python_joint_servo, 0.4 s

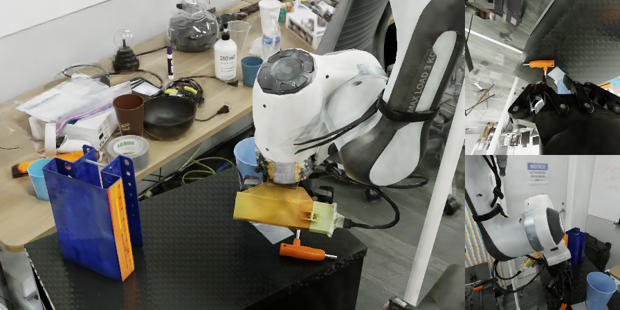R joints -20 13 4 -148 -75 164 117, 433 -99 76, 16 -28 -95, 87 49 0, 49. Camera 1 507 727, 55 -60 -58, -74 -67 0
arm.servo_j([-0.348, 0.229, 0.077, -2.585, -1.313, 2.866, 2.046])
arm.gripper.move(0.049)

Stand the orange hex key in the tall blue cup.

arm.servo_j([-0.309, 0.208, 0.046, -2.610, -1.548, 2.826, 2.271])
